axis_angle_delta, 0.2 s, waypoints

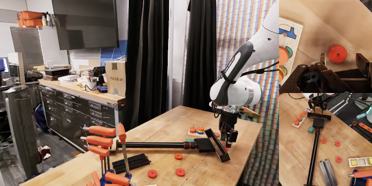R 355 -323 37, 0 0 -100, -65 76 0, 52. Camera 153 463 475, 68 -69 -25, -72 -70 -2

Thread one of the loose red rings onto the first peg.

position: 0.2 -0.3 -0.1; rotation: -0.05 -0.32 -0.95 0.5; gripper: 5.1
